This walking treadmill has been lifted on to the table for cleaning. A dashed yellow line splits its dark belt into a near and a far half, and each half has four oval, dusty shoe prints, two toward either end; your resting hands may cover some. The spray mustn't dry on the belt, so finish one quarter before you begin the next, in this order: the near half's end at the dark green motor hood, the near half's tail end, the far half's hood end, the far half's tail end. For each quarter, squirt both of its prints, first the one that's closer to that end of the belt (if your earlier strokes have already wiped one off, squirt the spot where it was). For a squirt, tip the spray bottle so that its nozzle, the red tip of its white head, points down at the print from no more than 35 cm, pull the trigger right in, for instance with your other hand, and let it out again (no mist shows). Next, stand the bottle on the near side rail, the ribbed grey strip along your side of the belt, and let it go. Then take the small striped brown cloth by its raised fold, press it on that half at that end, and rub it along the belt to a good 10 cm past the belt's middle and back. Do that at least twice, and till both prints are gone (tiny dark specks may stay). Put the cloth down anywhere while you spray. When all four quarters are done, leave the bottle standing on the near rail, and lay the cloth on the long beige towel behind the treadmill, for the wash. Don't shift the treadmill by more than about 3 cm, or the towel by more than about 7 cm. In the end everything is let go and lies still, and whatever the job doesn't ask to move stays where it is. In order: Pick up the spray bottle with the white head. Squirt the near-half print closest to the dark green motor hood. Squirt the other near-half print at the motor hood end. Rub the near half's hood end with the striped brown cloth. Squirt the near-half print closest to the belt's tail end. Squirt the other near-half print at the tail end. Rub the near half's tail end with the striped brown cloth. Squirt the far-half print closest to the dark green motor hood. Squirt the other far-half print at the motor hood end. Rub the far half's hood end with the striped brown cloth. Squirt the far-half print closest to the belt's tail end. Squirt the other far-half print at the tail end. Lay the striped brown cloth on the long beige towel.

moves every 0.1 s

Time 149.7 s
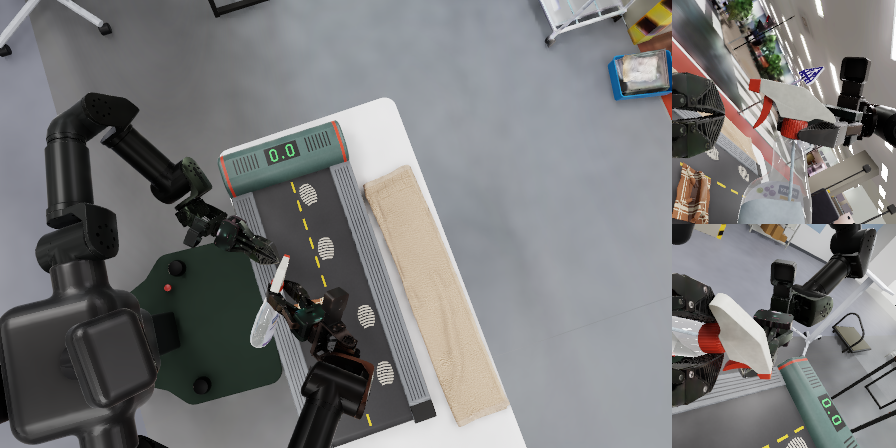C584 R463796247438550560574563523030e466721146 L466809261587497450457546422000e359763339

R501497498 L510493489
L511495490
L510494491
L508495493
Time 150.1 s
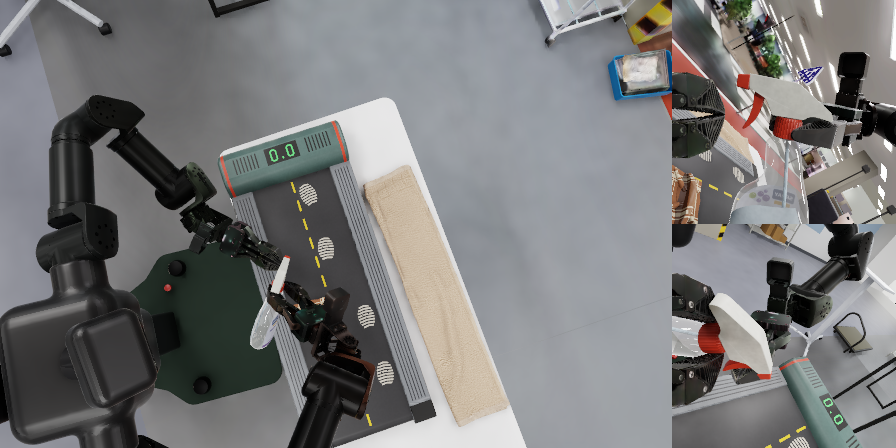C584 R463795247438550560574564522030e465720146 L470807257587497450457546422000e361765339

L507496495
L504497496
L504497496
L505497496
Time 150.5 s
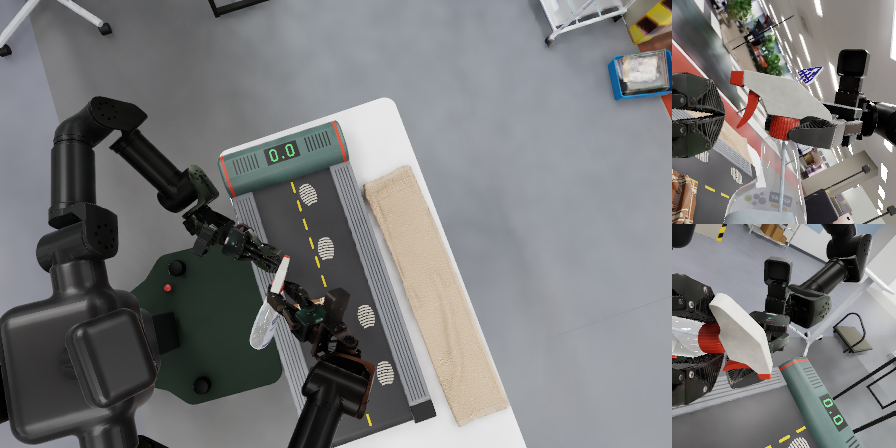C584 R463795247438550560574564522030e465720146 L471807255587497450457546422000e362767338

L506496495
L505497496e498506498
L503497498e497504498
L500500500
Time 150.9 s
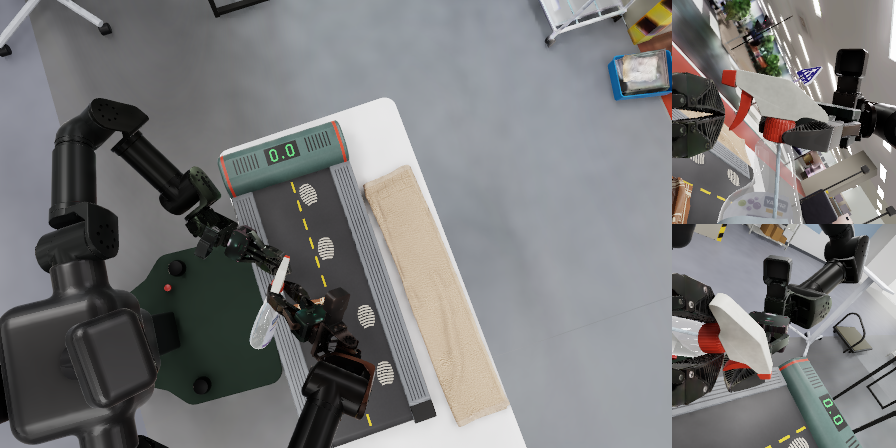C584 R463795247438550560573564522030e465720146 L473805254587497450457546422000e362768338

hold
hold
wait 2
R503505504503502502490
R506511508507504503490
